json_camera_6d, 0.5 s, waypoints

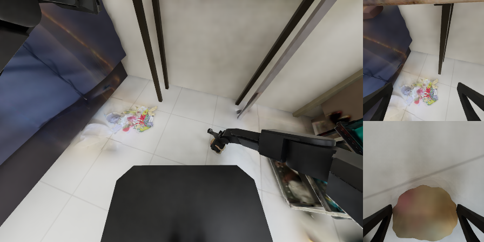R 244 158 772, -13 44 89, 60 -68 42, 97. L -259 -294 266, -12 -45 88, 99 4 15, 99. Base. Camera 1, 1 -51 -86
{"right": {"position": [0.244, 0.158, 0.772], "rotation": [-0.788, -0.591, 0.170, 0.600, -0.679, 0.423], "gripper": 0.097}, "left": {"position": [-0.259, -0.294, 0.266], "rotation": [0.106, -0.890, -0.443, 0.988, 0.042, 0.151], "gripper": 0.099}, "base": [0.000, 0.000, 0.000]}

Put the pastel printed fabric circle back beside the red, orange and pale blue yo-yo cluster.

{"right": {"position": [0.247, 0.158, 0.771], "rotation": [-0.788, -0.589, 0.179, 0.603, -0.680, 0.417], "gripper": 0.096}, "left": {"position": [-0.259, -0.294, 0.266], "rotation": [0.103, -0.891, -0.442, 0.988, 0.039, 0.151], "gripper": 0.099}, "base": [-0.002, 0.003, -0.006]}
